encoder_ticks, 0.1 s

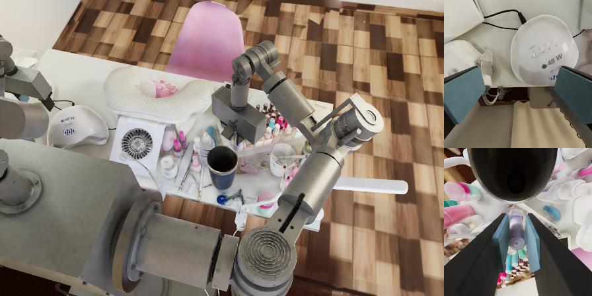R joints -13 70 24 -78 74 106 -98, 405 -253 205, -1 0 -100, 47 88 -1, 16. L joints -124 -93 106 -113 -9 144 -21, 389 393 181, 4 0 -100, -3 -100 0, 82. Camera -119 -345 1049, 49 13 -86, 25 -97 0
1902,2844,2322,1156,2888,3259,928,16,638,984,3251,761,1942,3688,1807,82

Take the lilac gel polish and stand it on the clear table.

1962,2866,2350,1176,2922,3319,954,1,635,939,3314,695,1957,3713,1800,75
